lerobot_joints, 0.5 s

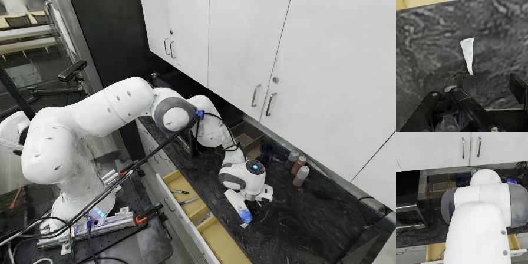R joints -6 72 -16 -89 42 160 -48, 578 -259 105, 5 -4 -100, 6 100 -4, 61. Camera 144 -528 1036, 38 64 -67, 85 -52 -1
{"j1.pos": -6.0, "j2.pos": 72.2, "j3.pos": -15.8, "j4.pos": -88.8, "j5.pos": 42.4, "j6.pos": 159.5, "j7.pos": -48.1, "grip.pos": 69}

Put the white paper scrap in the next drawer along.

{"j1.pos": -8.5, "j2.pos": 74.6, "j3.pos": -15.3, "j4.pos": -83.4, "j5.pos": 41.0, "j6.pos": 158.2, "j7.pos": -51.0, "grip.pos": 68}
